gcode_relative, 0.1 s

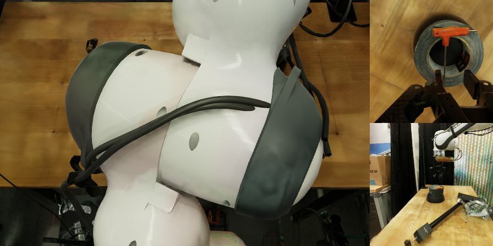R 573 -201 192, 6 -1 -100, 79 62 4, 32. Camera 3 -22 817, 41 3 -91, 7 -100 0

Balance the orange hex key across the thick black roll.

G91 G1 X-10.5 Y-18.0 Z6.8 A0.0 B0.0 C0.0 S72.9
